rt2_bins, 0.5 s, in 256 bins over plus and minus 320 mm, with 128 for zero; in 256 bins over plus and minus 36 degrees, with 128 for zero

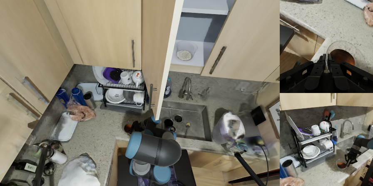R 315 238 98, -10 68 -73, 90 38 23, 5. Camera -156 133 1300, 60 4 -80, 6 -100 0

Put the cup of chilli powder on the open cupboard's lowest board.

0 160 95 170 127 128 75 255
